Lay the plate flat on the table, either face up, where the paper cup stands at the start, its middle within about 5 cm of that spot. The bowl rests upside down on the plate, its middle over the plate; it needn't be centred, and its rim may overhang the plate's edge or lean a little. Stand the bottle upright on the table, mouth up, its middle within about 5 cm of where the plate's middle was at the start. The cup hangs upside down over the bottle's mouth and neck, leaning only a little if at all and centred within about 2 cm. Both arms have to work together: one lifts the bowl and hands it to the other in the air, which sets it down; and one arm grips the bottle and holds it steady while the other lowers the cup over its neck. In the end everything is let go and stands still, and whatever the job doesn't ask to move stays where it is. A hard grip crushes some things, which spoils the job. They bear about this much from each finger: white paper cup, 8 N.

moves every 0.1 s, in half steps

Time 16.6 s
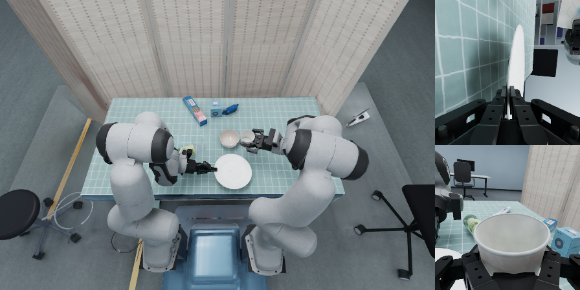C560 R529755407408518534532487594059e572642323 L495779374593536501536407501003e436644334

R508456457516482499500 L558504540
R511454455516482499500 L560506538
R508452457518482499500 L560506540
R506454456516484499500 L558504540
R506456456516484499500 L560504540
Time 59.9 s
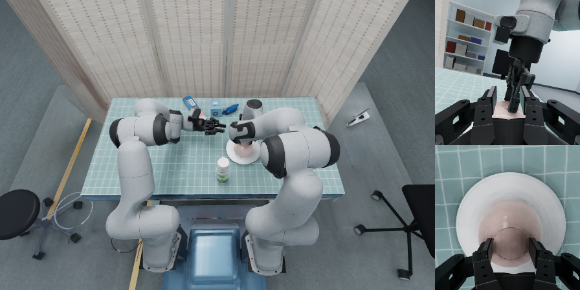C560 R536779414498600500600502496046e553641326 L506759426598495479479475406032e427672363

R500518502
R500518502
R498516502
R500510502
R498504502
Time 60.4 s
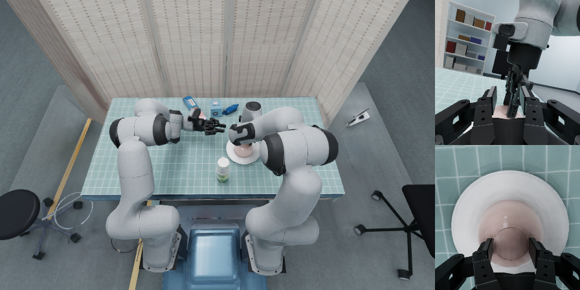C560 R536782414499600500600501496046e554642328 L506759426598495479479475406032e427672363

hold
R500502502500500498516
R500502502500500498516
R500502502500502500516
R500502500500500500508
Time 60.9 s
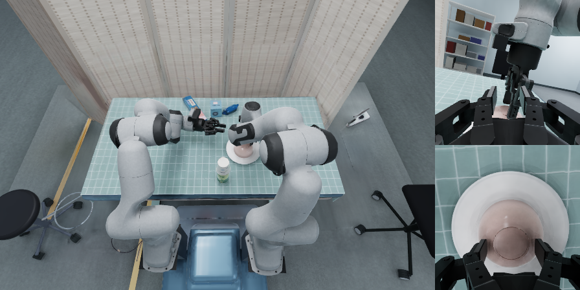C560 R536782414500600500600500495062e553642327 L506759426598495479479475406032e427672363

hold
hold
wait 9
R500454500
R500408500
R500374498
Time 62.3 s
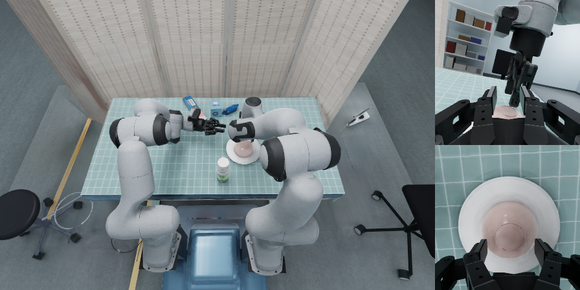C560 R536770414501600501600499495061e552639322 L506759426598495479479475406032e427672363

R499382496
R498444498
R500488498
R498510498
hold
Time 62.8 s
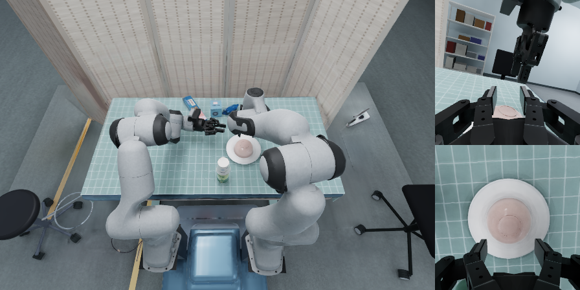C560 R536760414500600500600500495061e551636313 L506759426598495479479475406032e427672363

R500496500
hold
hold
hold
hold
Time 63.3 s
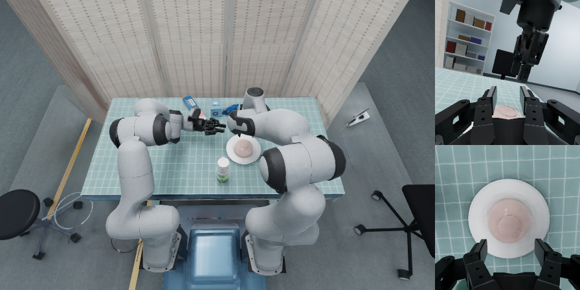C560 R536759414500600500600500496061e551636313 L506759426598495479479475406032e427672363

hold
hold
hold
hold
hold
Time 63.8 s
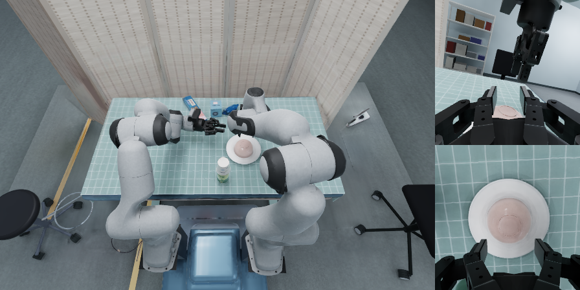C560 R536759414500600500600500496061e551636313 L506759426598495479479475406032e427672363

hold
hold
hold
hold
hold
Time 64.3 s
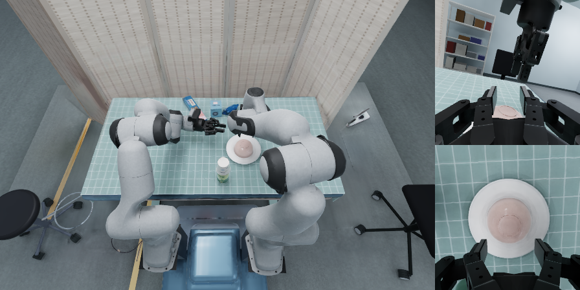C560 R536759414500600500600500496061e551636313 L506759426598495479479475406032e427672363

done
